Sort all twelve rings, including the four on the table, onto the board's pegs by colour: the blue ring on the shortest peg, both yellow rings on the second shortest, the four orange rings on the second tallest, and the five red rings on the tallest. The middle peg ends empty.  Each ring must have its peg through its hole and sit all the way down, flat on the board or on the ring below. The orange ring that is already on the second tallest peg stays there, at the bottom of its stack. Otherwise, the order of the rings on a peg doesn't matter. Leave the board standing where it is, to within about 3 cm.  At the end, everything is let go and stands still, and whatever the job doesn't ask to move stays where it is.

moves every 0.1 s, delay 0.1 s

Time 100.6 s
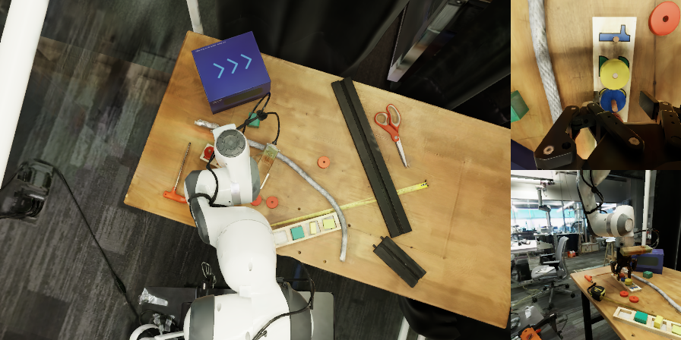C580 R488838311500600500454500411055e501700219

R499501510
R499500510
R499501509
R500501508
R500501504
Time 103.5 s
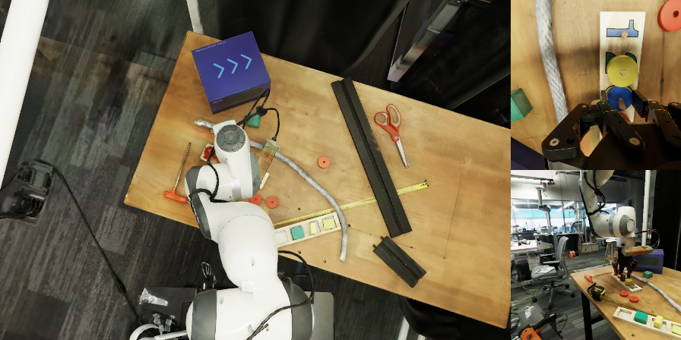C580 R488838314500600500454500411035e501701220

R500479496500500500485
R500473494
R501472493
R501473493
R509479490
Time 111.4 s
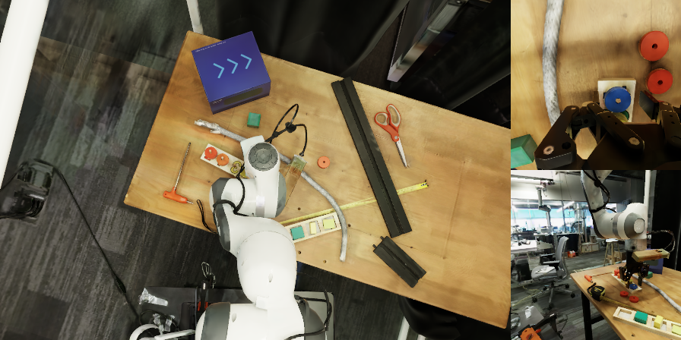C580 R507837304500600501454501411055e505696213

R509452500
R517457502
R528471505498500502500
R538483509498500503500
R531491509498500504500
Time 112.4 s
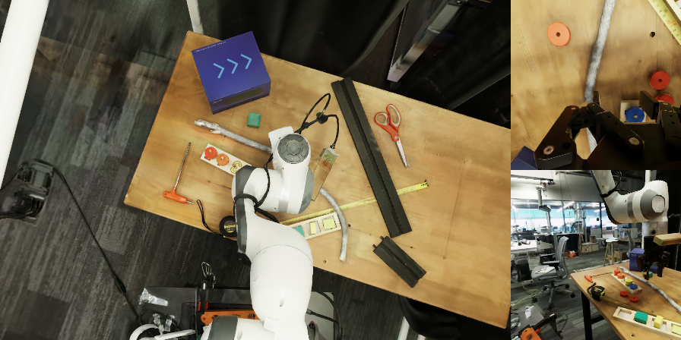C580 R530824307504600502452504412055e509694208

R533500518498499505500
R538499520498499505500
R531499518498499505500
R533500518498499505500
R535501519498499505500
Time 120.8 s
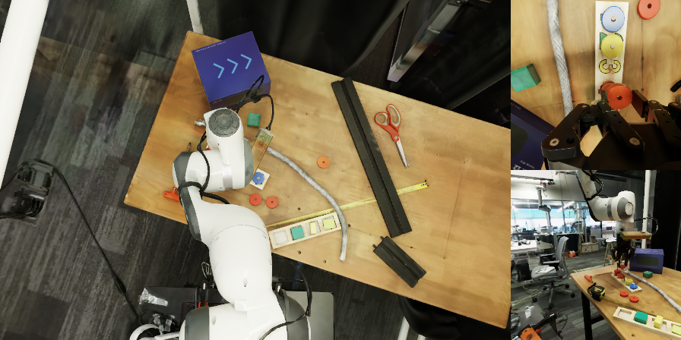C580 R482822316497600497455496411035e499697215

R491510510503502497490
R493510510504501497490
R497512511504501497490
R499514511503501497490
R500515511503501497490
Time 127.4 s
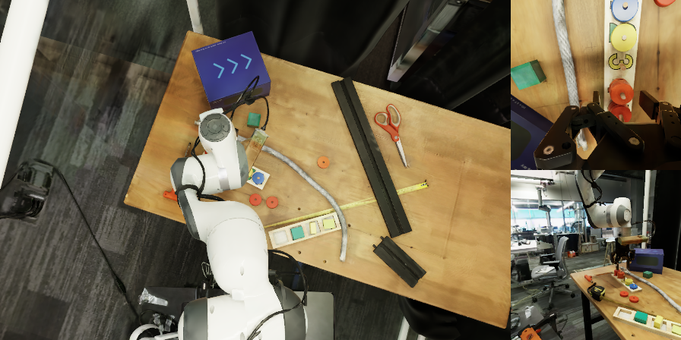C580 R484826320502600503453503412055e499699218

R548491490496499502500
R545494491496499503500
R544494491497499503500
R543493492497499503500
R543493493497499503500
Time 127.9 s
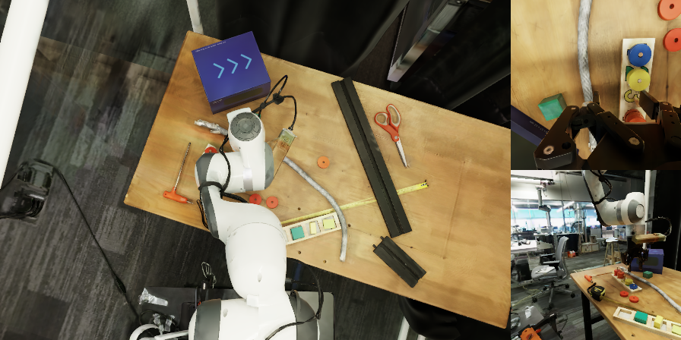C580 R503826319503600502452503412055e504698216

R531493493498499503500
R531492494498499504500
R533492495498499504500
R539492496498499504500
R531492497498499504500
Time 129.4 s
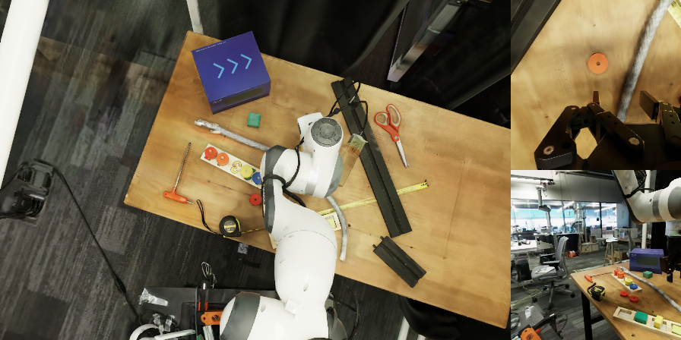C580 R547824315504600501451503413055e516700215

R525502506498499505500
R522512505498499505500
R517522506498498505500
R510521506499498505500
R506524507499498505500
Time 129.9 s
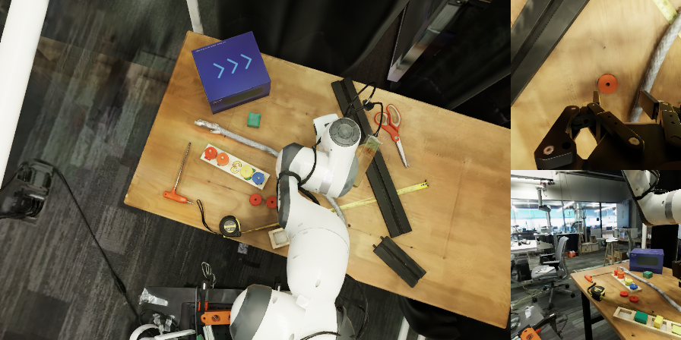C580 R556829314504600500451501413055e520703217

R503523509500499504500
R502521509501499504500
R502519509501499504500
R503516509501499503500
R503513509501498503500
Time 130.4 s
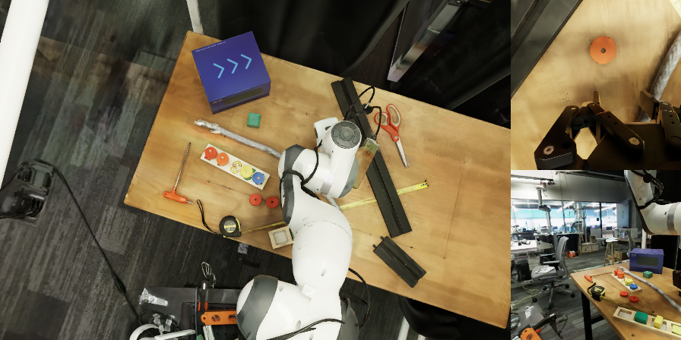C580 R556837314502600499450500413055e522707220

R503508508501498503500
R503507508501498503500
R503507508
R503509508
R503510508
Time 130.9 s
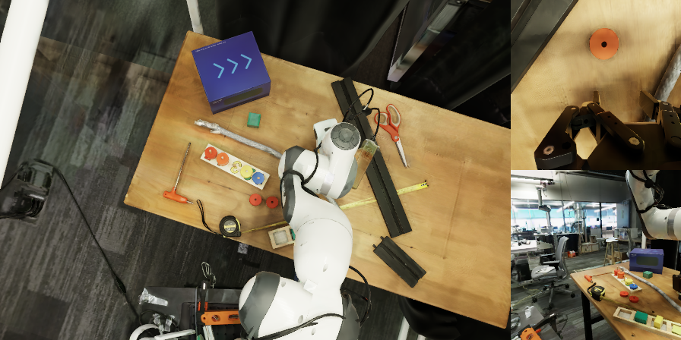C580 R556840314502600499451500413055e523709222

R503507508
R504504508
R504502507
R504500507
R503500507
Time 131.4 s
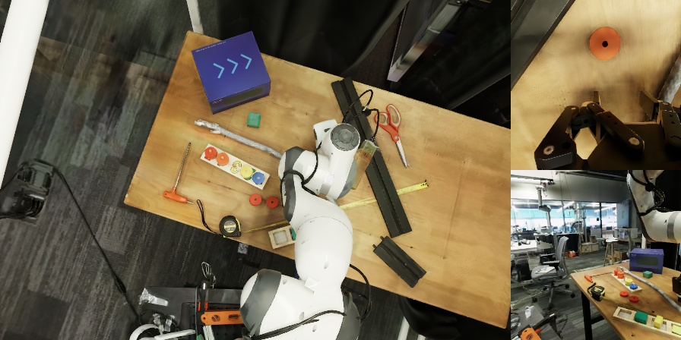C580 R556842314501600499451500413055e523710222

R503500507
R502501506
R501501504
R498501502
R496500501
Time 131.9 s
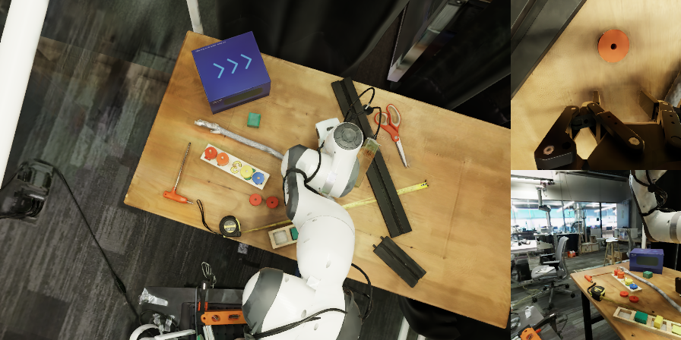C580 R558842316501600501452501412055e524711223

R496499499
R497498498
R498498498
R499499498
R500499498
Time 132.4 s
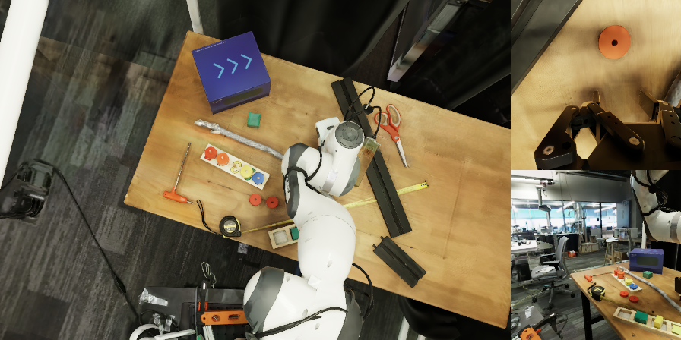C580 R557842317499600500452500412055e525711223

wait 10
R500492499
R500486499
R504478498
R507472496500498500500
R517478493500491500500
R525485490500485500500
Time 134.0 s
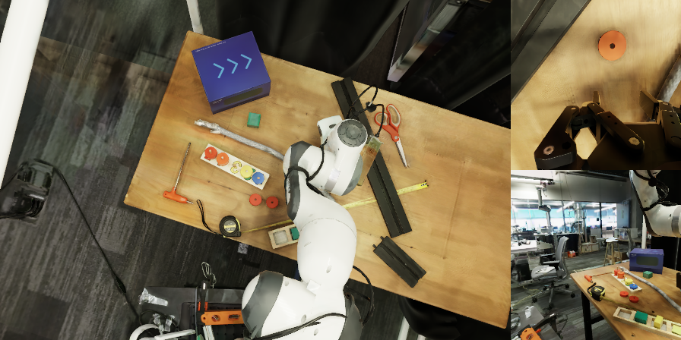C580 R559835316500600500454500411055e525709221

R533494487500480500500
R535500487500478500500
R527502491500483500500
R523506495500485499500
R520509498500487499500
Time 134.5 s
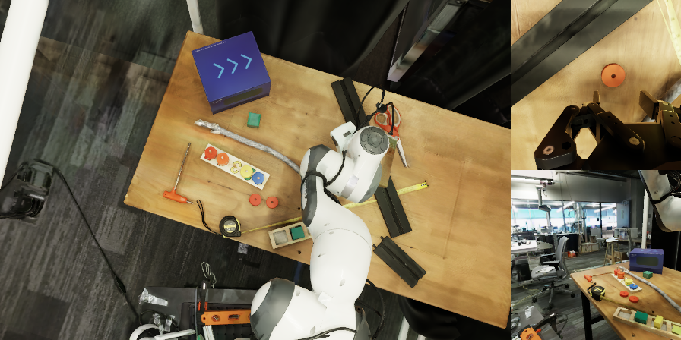C580 R570833310499600500475500403055e528708217

R517510500499489499500
R513515502499492498500
R510518504499495498500
R507519505500497498500
R506517506
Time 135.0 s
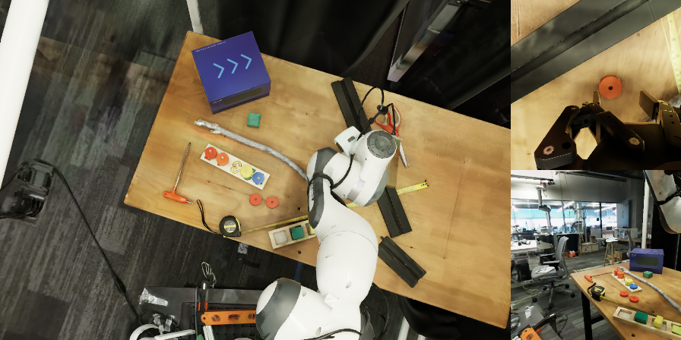C580 R572836308498600499483499401055e530709217

R507516508
R508516509501498497500
R509517509501498497500
R508516509502498497500
R508513509502499497500
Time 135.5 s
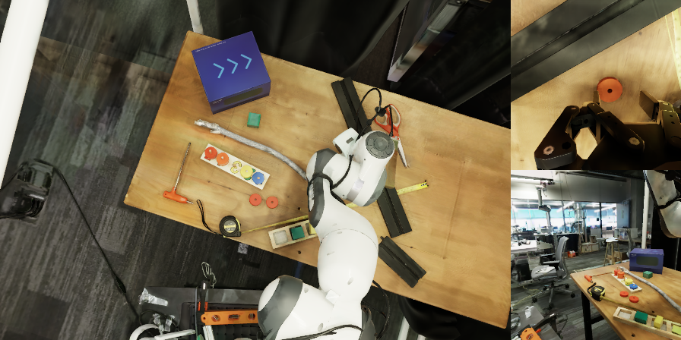C580 R572839308498600498484498401055e531710218

R508511509502499497500
R508508509501499497500
R509508509501499497500
R508508508501499497500
R507507507
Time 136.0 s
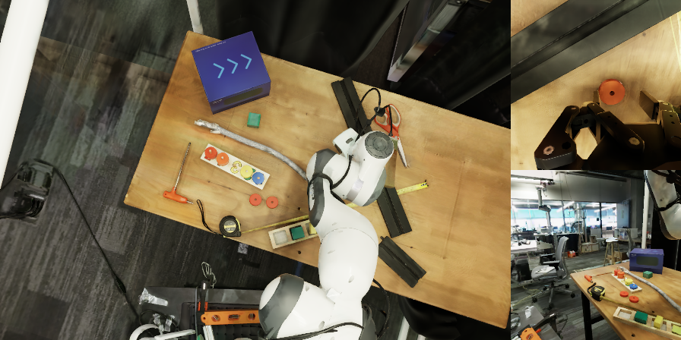C580 R573840309499600499485499401055e531711219

R504506505
R502503503
hold
hold
R499498500
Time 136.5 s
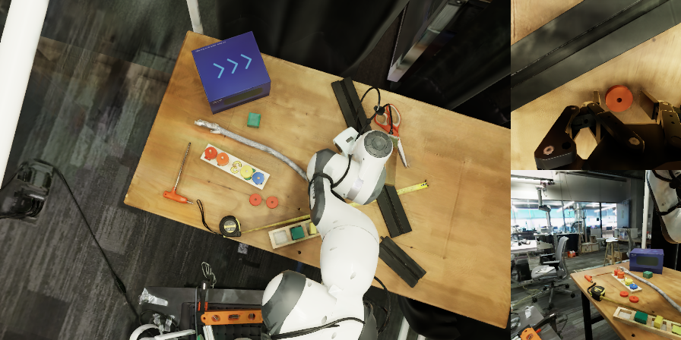C580 R574842310500600500485500401055e532713220

R499498499
R499499499
R499499499
R499499499
R499499499
R499499499
R499499499
R499499499
R499499499
R499499498
R499499498
R499499498
R499499498
R500499498
R500500499500500500464
R500500500500500500464
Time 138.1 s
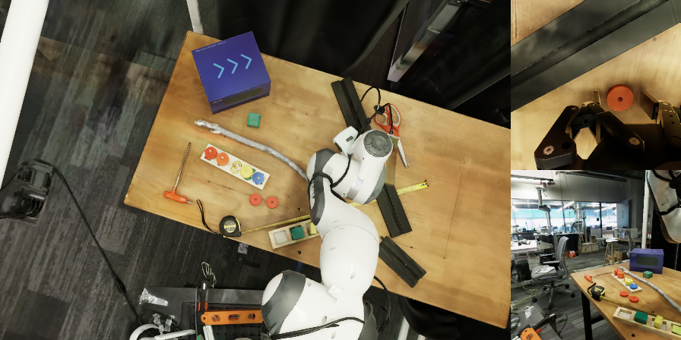C580 R574842311500600500484500401054e532713220

R500500500500500500468
R500500500500500500478
R500494500500500500484
R500487500500500500485
R500481500500500500485
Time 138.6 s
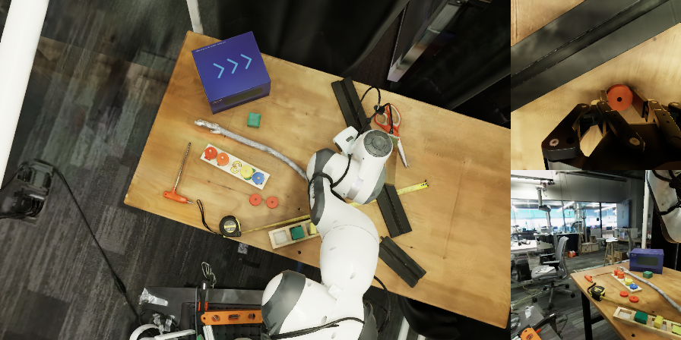C580 R574841311500600500484500401036e532712220

R499477499
R498469498499502501490
R497462497499503501490
R485460498500504502490
R472460500500505502490
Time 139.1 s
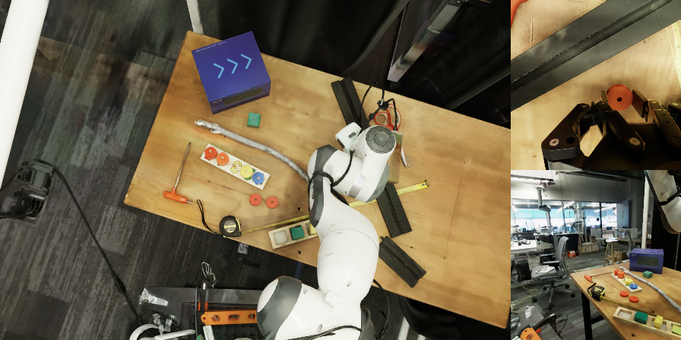C580 R575831311502600500483500401036e529708217

R458471500500505503490
R449482498500505503490
R456491496500504503490
R456497496500505503490
R456499497500505503490
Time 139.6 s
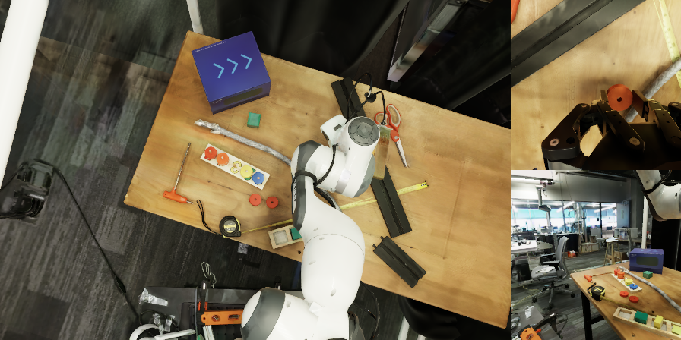C580 R560823313502600499478500402036e523703214

R456499498501505503490
R452499500501505502490
R450498501502505502490
R449498502502506502490
R463498501502505502490
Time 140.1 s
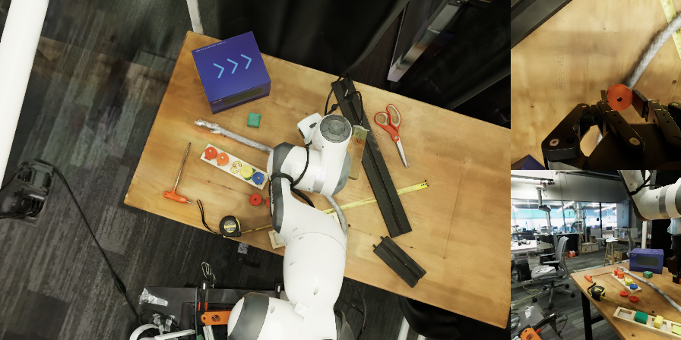C580 R544823313502600498473498404036e517700214

R463498501503505502490
R462499501503505502490
R455499502503505502490
R463499502502504502490
R461498502502504502490
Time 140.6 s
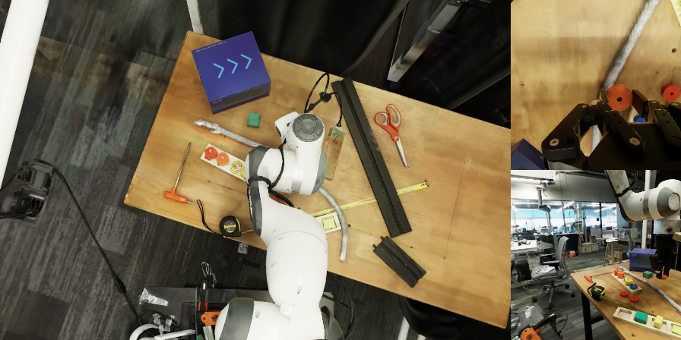C580 R531823314502600498469499405036e513698213

R460498502502505502490
R455498503502505502490
R465499502502504502490
R463498502502504502490
R461498503502505502490
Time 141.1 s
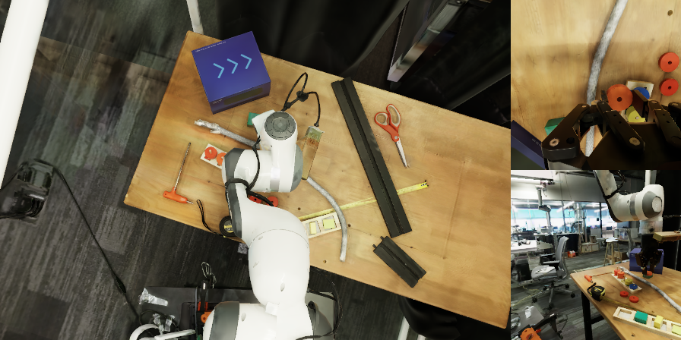C580 R516823315502600498465499406036e509698214

R455499503502506502490
R464499503502504502490
R463499503502504502490
R462498503502504502490
R456498504502505502490
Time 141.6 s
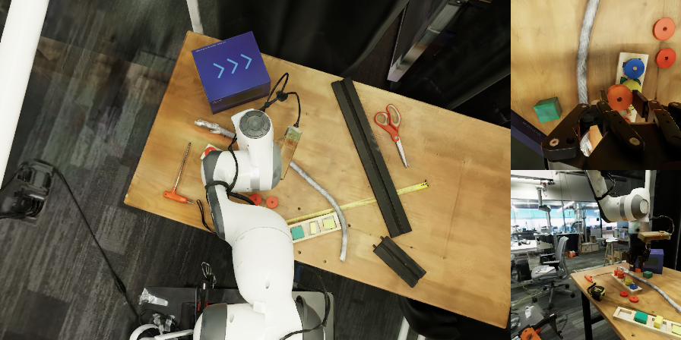C580 R501823316501600498460499408036e504697215

R465499503502504502490
R465499503502504502490
R468499504502504501490
R469499504502504501490
R475500504502503501490
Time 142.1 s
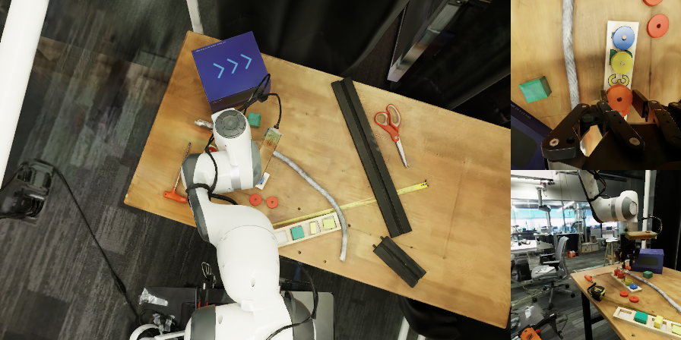C580 R488823316501600498456499410036e501697215

R479503505502502501490
R484505506
R486507506
R488509506501501501490
R491509506
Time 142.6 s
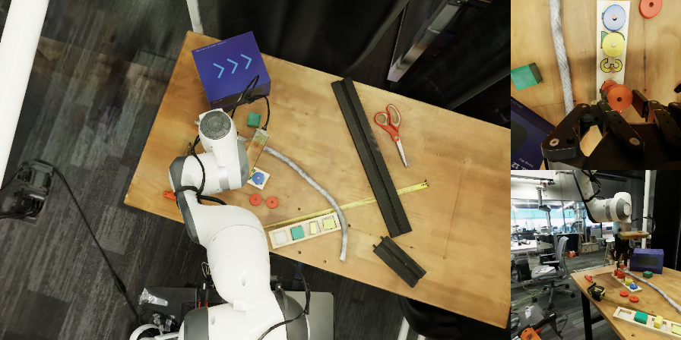C580 R481823316501600499455499411036e499697216

R494511507
R497512507
R498514508
R499515508
R499513507
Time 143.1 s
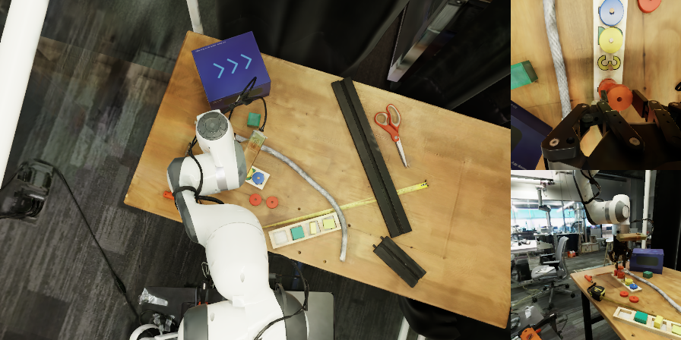C580 R480826316501600498454499411035e499698217

R499510507
R499507507
R500505507
R500504507
R500504506
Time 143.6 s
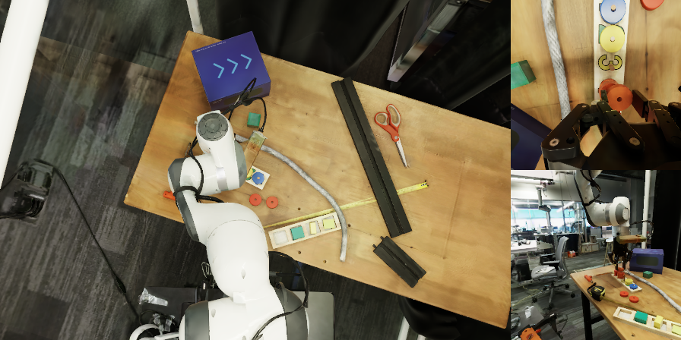C580 R480827316500600499454499411035e499699218

R500503505
R500502504
R500500503
R500499503
hold
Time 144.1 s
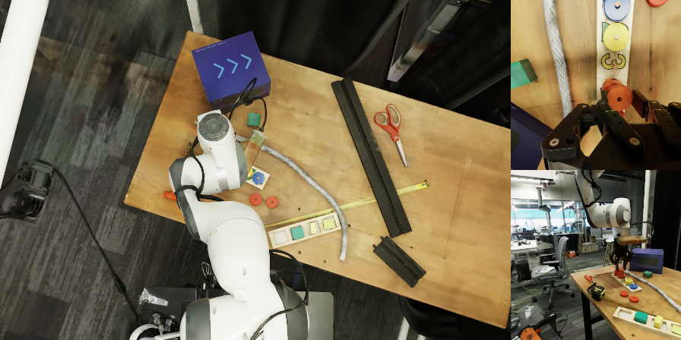C580 R480828317500600500454500411035e499700219

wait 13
R500500500
R500501500
R500501501
hold
R500502501
R500502501
R500502501
hold
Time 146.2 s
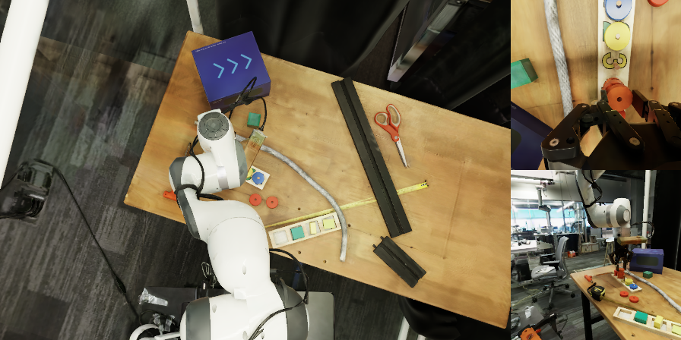C580 R480828318500600499454499411035e499700219

hold
R500501501
hold
R500501500
R500502500
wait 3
R499502500
R499503500
R499503500
R500505500
R500505500
